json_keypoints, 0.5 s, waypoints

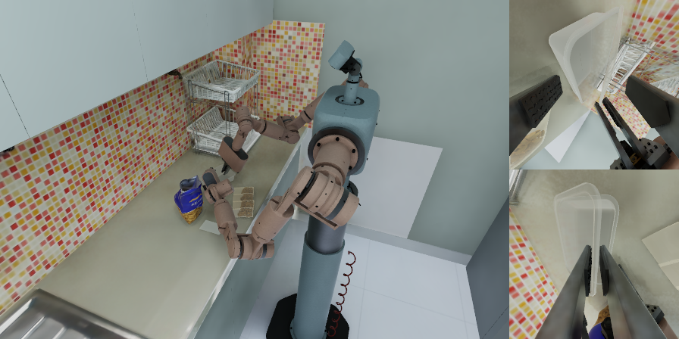R 534 -107 88, 42 -15 -90, -84 31 -44, 9. L 554 -57 66, 37 -83 -41, 51 -18 84, 81. Camera -70 995 951, 31 -76 -56, -93 -38 0
{"right": {"points": [483.7, -89.2, 195.5, 546.4, -111.2, 94.5, 521.8, -102.0, 81.4]}, "left": {"points": [509.4, 42.9, 115.4, 580.4, -66.1, 108.6, 528.3, -47.5, 23.5]}}

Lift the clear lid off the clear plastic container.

{"right": {"points": [487.5, -91.8, 198.2, 544.9, -112.6, 94.4, 528.0, -106.3, 85.7]}, "left": {"points": [505.5, 49.4, 116.9, 576.5, -59.6, 109.8, 524.4, -40.8, 24.8]}}
